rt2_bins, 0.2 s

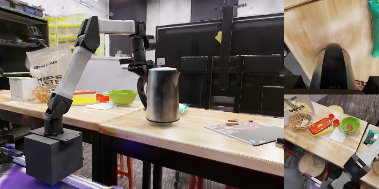R 340 -230 195, 2 -19 -98, 96 -28 8, 36. Camera -469 -600 252, 88 45 -14, 46 -89 2

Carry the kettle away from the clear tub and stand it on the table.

0 130 127 123 130 130 127 255
